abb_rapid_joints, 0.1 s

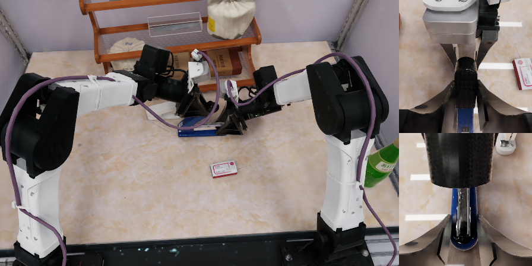R joints 11 121 68 -12 -64 -62, 376 -93 24, 0 92 -40, 100 -2 -3, 34. L joints -31 118 82 -3 51 32, 378 -55 114, 1 -91 -40, -100 -2 2, 28. Camera -128 -8 745, 56 -3 -83, -6 -100 0
T_ROB_R: MoveAbsJ [11.0,121.3,67.7,-12.4,-64.2,-62.5], vmax, fine, tool0;
T_ROB_R: g_MoveTo 33.9;
T_ROB_L: MoveAbsJ [-30.7,118.5,81.7,-3.1,51.2,32.5], vmax, fine, tool0;
T_ROB_L: g_MoveTo 27.5;

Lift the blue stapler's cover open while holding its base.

T_ROB_R: MoveAbsJ [11.0,121.4,67.5,-12.1,-64.8,-63.0], vmax, fine, tool0;
T_ROB_R: g_MoveTo 0.0;
T_ROB_L: MoveAbsJ [-23.3,111.1,80.0,-15.8,58.1,41.0], vmax, fine, tool0;
T_ROB_L: g_MoveTo 21.8;
